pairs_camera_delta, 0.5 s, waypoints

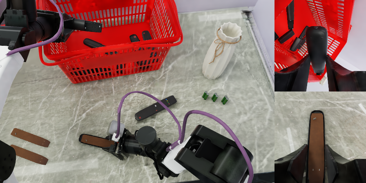R -104 175 865, -94 -8 34, 23 -88 42, 35. L -209 -202 765, 13 -40 91, 11 -90 -41, 32. Camera 870, 0 -44 -90

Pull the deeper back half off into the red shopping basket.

R: rotation rx=-0.2 ry=+0.0 rz=+0.0 grip=-35 | L: position x=+10 y=-18 z=-15 rotation rx=+4.6 ry=+1.7 rz=+0.3 grip=-32
